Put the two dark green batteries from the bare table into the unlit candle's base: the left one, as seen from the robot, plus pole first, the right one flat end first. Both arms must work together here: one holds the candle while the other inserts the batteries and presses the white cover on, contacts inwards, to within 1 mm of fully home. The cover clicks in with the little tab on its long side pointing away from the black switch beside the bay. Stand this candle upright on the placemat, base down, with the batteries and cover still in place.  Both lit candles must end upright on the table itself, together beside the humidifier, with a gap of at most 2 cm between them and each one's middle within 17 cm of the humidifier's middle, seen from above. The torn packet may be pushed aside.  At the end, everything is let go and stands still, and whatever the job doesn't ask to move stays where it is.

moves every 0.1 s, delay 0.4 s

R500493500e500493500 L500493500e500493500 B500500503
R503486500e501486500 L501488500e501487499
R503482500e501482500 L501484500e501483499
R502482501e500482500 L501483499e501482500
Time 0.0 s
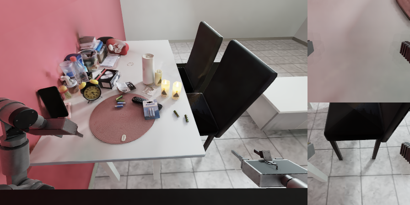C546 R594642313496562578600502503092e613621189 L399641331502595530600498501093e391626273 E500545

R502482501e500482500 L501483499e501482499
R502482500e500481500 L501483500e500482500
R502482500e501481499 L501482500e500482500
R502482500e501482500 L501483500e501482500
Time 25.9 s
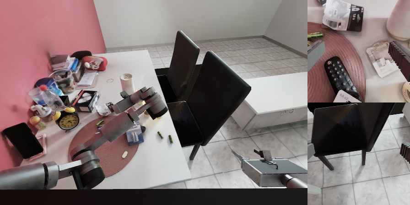C545 R595638315497562578600502502092e613618191 L454628377451570552572499569068e445598292 E500545

B519496487
B518496487
B518496487
B518497488
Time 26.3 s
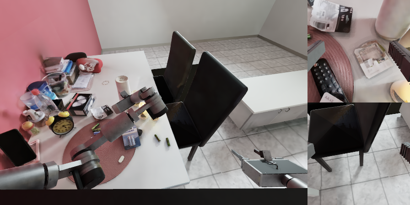C544 R596641315496562578600502503092e615620191 L455631376451570552572499569068e447600291 E500545

B518497488
B518497488
B518496487
B518496487
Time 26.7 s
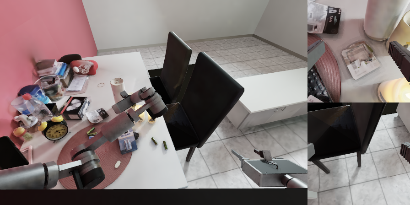C545 R596638315498562578600502501092e612618191 L455628378452570552573499568068e445598293 E500545

B518496487
B519496487
B519497487
B519497487
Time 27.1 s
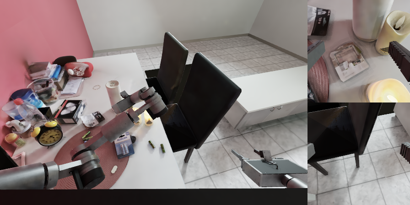C545 R593642316497562578600502502092e611621192 L452632378451570552572499569068e443601292 E500545

B518497487
B513497491
B508498495
hold
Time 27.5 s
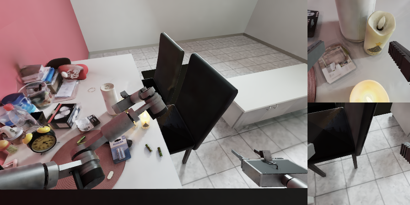C545 R597640312496562578600502504092e617620188 L455630372451570551571499570068e447599286 E500545

hold
hold
hold
L498506508
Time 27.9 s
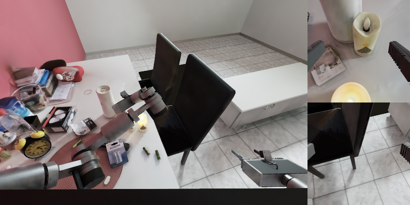C545 R598640315498562578600502501092e614620191 L457630379452570552573499568068e447599293 E500545

L495512515
L494513518
L494514519
L497507511
L499500503e495498505
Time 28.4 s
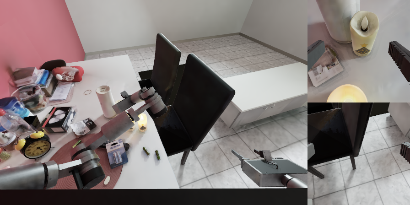C545 R597640315498562578600502501092e614620191 L457632381452571552573499568068e447598294 E500545

Le495499503
hold
hold
hold
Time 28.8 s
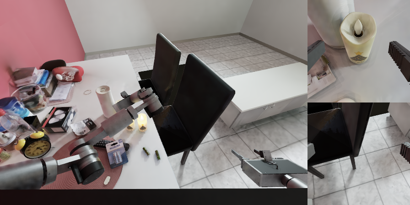C545 R597640315498562578600502501092e614620191 L455637386452571552573500568068e446596296 E500545

L497503504
L494507508500501501500
L492511510
L490513511
L489514511
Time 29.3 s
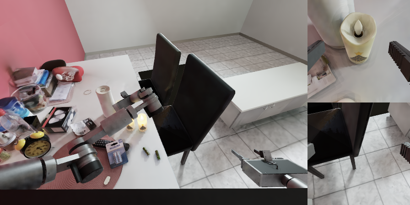C545 R597640315498562578600502501092e614620191 L455637386452571552573499568068e445596297 E500545

L489514511
L491511509
L494508507
L497504504e494497505
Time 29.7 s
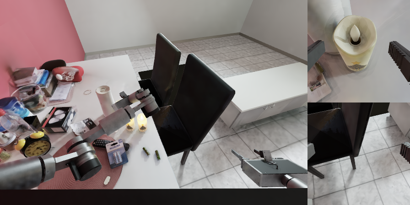C545 R597640315498562578600502501092e614620191 L451641391452570553574500568068e443596298 E500545

Le495498504
hold
hold
hold
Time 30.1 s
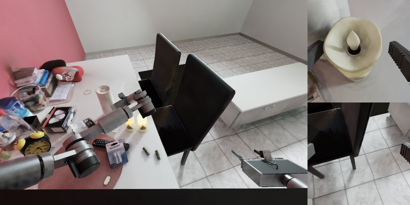C545 R597640315498562578600502501092e614620191 L448646394452570553574500568068e441595300 E500545

L498499499500500500460
L496499498500500500460
L497500499500500500460
L499500500500500500460
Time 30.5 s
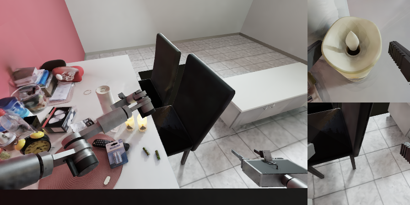C545 R597640315498562578600502501092e614620191 L448646394452570553574500568068e440595300 E500545

L502492498500500500460
L504484495500500500460
L507474493
L509467491
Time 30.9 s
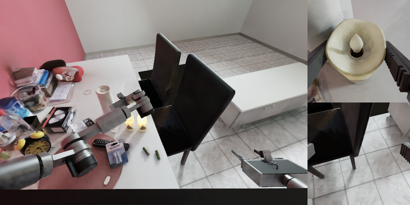C545 R597640315498562578600502501092e614620191 L447646394452570552573500568052e439596300 E500545

L509461491
L509459492
L509454492
L509450492e504476510
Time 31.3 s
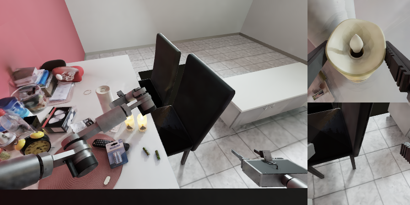C545 R597640315498562578600502501092e614620191 L449639391451570552573500568052e440595300 E500545

L507458494e502477510
L504466496
L502482497
L501495499
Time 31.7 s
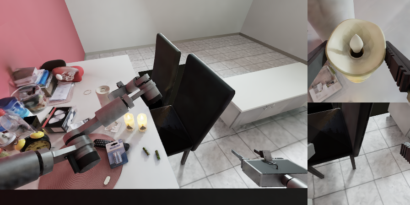C545 R597640315498562578600502501092e614620191 L453620387451570552573500568052e443590302 E500545

L500500500
hold
hold
B498502505
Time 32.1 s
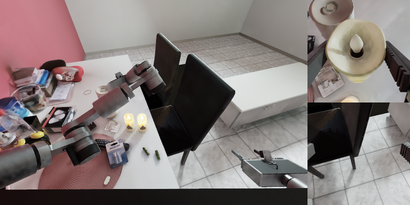C545 R597640315498562578600502501092e614620191 L454609386451570553573500568052e444583304 E500545

B495505511
B492507516
B490509518
B489509519
B488510520
B488510520
B488510519
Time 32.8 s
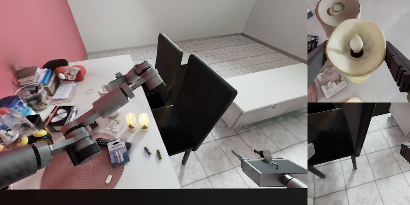C545 R597643320496562578600502503092e616623196 L453612389451570552572500569052e444587307 E500545

B488510519
B489510519
B489510520
B489510520
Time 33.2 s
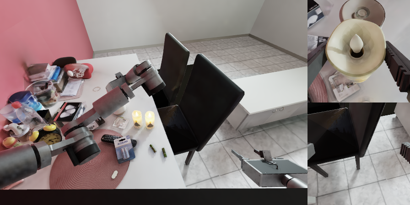C545 R594640315497562578600502503092e612619191 L449609384451570552572500569052e440583302 E500545

B489510520
B488510519
B488510519
B488510519
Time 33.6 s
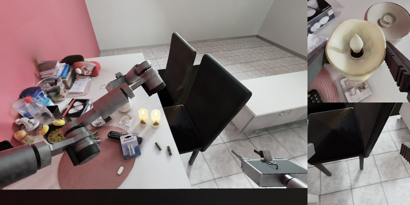C546 R594641313496562578600502503092e613620189 L449610381450570551572500570052e440584299 E500545

B488510519
B489510520
B489510520
B489510520
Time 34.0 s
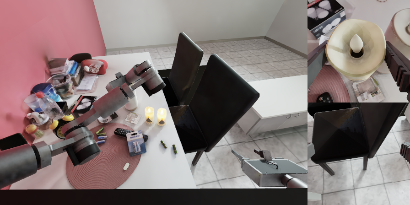C544 R593639314497562578600502502092e611618190 L450608384451570552573500568052e440582302 E500545

B489510519
B488510519
B488510519
B488510519
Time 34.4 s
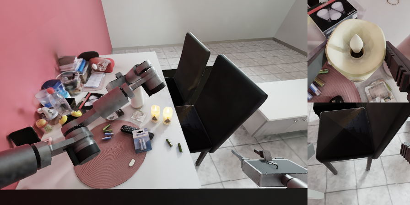C545 R594640315496562578600502503092e613620191 L450609384451570552572500569052e441584302 E500545

B489510519
B489510520
B489510520
B488510520
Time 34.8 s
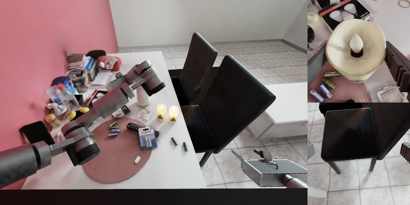C545 R596637319496562578600502503092e615617195 L452606387451570552572500569052e443580306 E500545

B488510519
B488510519
B489510519
B492507514
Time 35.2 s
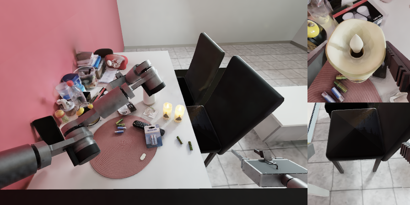C545 R594639315496562578600502503092e613618191 L449608383450570551572500570052e441582301 E500545

B495505508
hold
hold
hold
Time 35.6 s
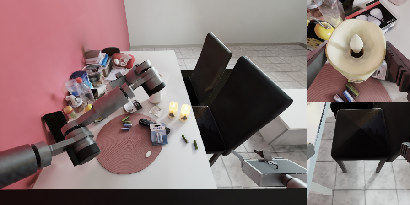C545 R595640316497562578600502502092e612620192 L451609386451570552573500569052e442584305 E500545

hold
R494502504500498500460 L511499495506498494490
R489504507500496499460 L521499490512496487490
R483507511501495499460 L530501485515496479490
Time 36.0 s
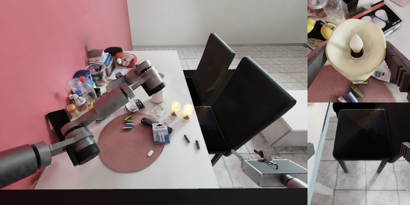C545 R597639316497562578600502503092e615619192 L452609385451570552572500569052e443583303 E500545

R478509514501493499469 L534502481517497473490
R476509516500492498482 L528505481505503469490
R477508516500493498493 L521507482492510466490e485521493
R476508515501493499500 L519504483490512465490e484517495
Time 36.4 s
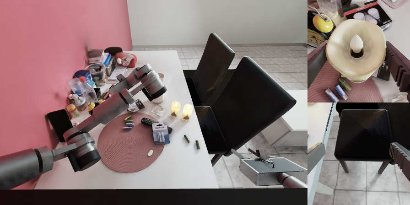C545 R594640317494562578600501506063e614621194 L459608382459570559569481570052e443589300 E500545

R476509515501493499500 L518503483490512465490
R476509514500493498500 L518504483490512465490
R476508513501492498500 L518503483490512465490
R475509512502495500500 L517502483490512464490
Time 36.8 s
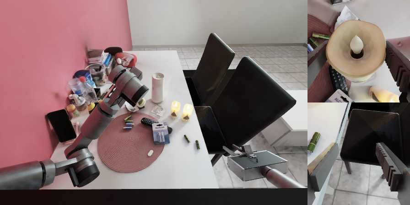C545 R584645324488562578599498517040e613626202 L471610375499579562556449566052e441602295 E500545

R475510512502498502500 L518501483490512464490e489516487
R474509510502499502500 L518506485490512465490e487517486
R474509509502500502500 L517511488490512465490
R474510509502499502500 L517523494489506465490
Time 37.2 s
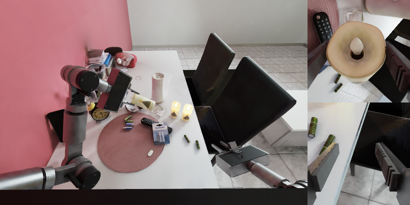C545 R575649329482562577596496526039e612629209 L478612369544576548540436565052e438608290 E500545

R474510509502499502500 L517532500488500466490
R473509509502499502500 L518540503487499466490
R473509509503499502500 L518544505487499466490
R479508507 L513535505489499473490
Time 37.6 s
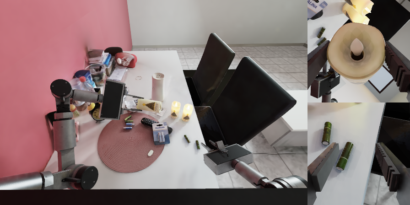C545 R563654334478559578596498528039e603632210 L487616362588541525512431571052e433615284 E500545

R484506505501500502500 L508525505492499479490
R491502503 L504511504496499489490
R497500501 L499501503498499497490
L500498501
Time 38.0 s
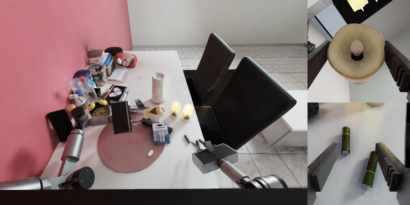C545 R552659338476555580596499530039e597633211 L495634363598499521482446582052e429619280 E500545

hold
hold
hold
R496505506500497499500
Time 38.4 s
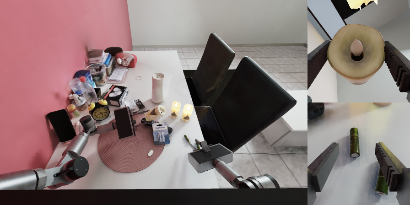C545 R549660339475554580596501530039e595633212 L496638364597486522474453585052e424617285 E500545

R492510511500493499500
R494511511500495500500
R497510509501498500500
R497510507
R498510506
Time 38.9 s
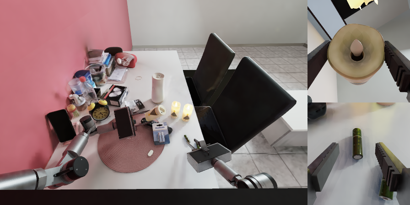C545 R547661340472555579595500533039e595634214 L496638364597486522474453585052e424617285 E500545

R499505503
hold
hold
hold
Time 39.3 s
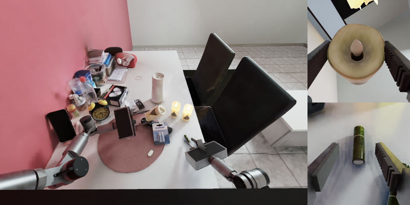C545 R546665343470554579593500536039e598635218 L496638364597486522474453585052e424617285 E500545

R500501499500500500461
R500502499499500500461
R500501500499500500472
R500500500500500500485
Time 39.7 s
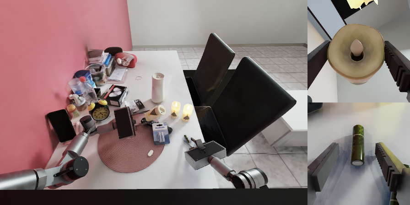C545 R546667344470554579593500536039e598635219 L496638364597486522474453585052e424617285 E500545

R499493502500500500488
R498485504500500500488
R497475506505495491488
R496468507509489483490
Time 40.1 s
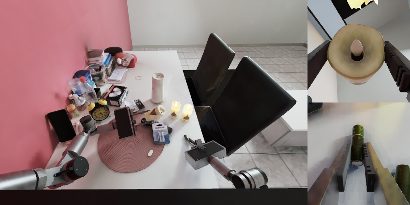C545 R546667345470554579593500536013e598635219 L496638364597486522474453585052e424617285 E500545

R495466507512485476490
R495466507515483471490
R495466506516482470490
R496466506515482470490
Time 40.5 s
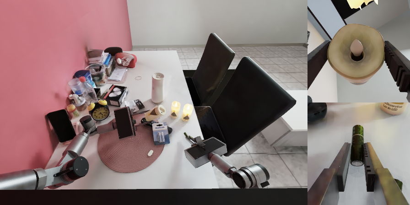C545 R545660346470554579591490541013e599636222 L496638364597486522474453585052e424617285 E500545

R493463507514482470490
R490461507513481471490
R484455507507478471490
R480451508501476471490
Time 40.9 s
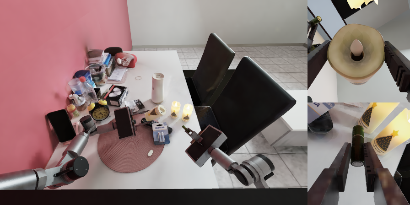C545 R542646348471548583564446554013e606636234 L496638364597486522474453585052e424617285 E500545

R477446508500475472490
R476445508500475472490
R476452508500476472490
R476459507500477473490
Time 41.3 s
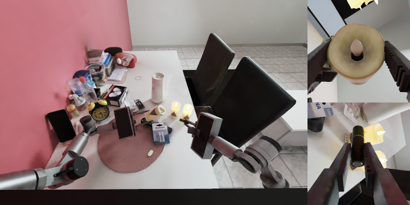C545 R537630350467552579514420558013e609631258 L496638364597486522474453585052e424617285 E500545

R477481506502484482490
R478499505503490490490e477494505
R484509503502494493490e479508494
R487511502501496495490
